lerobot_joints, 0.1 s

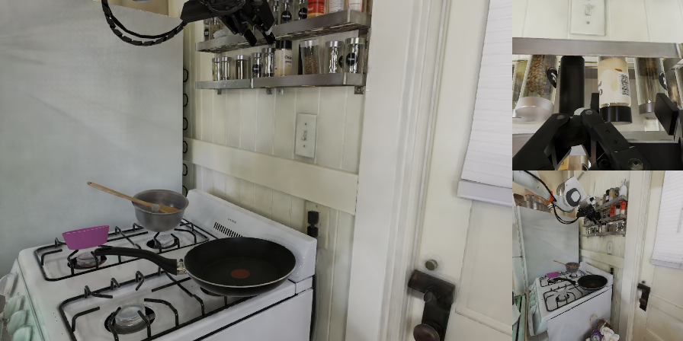R joints 17 -17 -13 -116 -4 151 0, 647 32 608, 79 8 -61, -9 100 2, 55. Camera 77 -629 456, 64 75 -19, 76 -65 4
{"j1.pos": 17.1, "j2.pos": -17.1, "j3.pos": -12.9, "j4.pos": -115.8, "j5.pos": -4.3, "j6.pos": 151.4, "j7.pos": 0.3, "grip.pos": 63}

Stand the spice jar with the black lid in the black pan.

{"j1.pos": 18.1, "j2.pos": -11.3, "j3.pos": -14.7, "j4.pos": -114.8, "j5.pos": -1.2, "j6.pos": 158.1, "j7.pos": -3.2, "grip.pos": 63}
